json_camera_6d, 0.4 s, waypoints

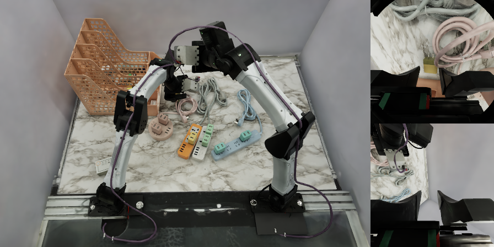R 85 -244 844, -30 -33 89, -1 -94 -35, 46. L -48 -139 1130, 38 33 86, -8 94 -32, 57. Camera 948, 0 -50 -87
{"right": {"position": [0.085, -0.244, 0.844], "rotation": [-0.954, 0.114, -0.276, -0.010, -0.936, -0.353], "gripper": 0.046}, "left": {"position": [-0.048, -0.139, 1.130], "rotation": [0.920, -0.051, -0.389, -0.083, 0.944, -0.319], "gripper": 0.057}}

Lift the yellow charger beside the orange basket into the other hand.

{"right": {"position": [0.085, -0.244, 0.844], "rotation": [-0.954, 0.114, -0.276, -0.010, -0.936, -0.353], "gripper": 0.046}, "left": {"position": [-0.049, -0.134, 1.138], "rotation": [0.926, -0.055, -0.374, -0.076, 0.942, -0.327], "gripper": 0.058}}
